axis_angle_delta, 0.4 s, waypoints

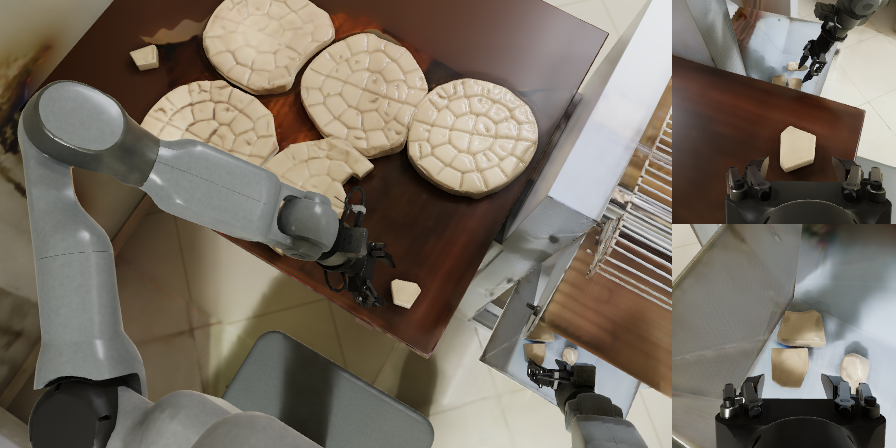R 506 -377 -282, 38 22 -90, 49 -87 0, 63. L 402 6 70, 17 -52 -84, -95 -32 1, 71. Camera 133 -38 1217, 27 16 -95, 51 -86 0

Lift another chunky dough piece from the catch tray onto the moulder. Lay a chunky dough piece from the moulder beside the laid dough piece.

right position: 1.3 0.8 -2.7; rotation: -0.66 -0.01 0.75 0.8; gripper: 6.3
left position: 0.8 -1.6 -3.1; rotation: 0.07 -0.05 -1.00 4.0; gripper: 6.3
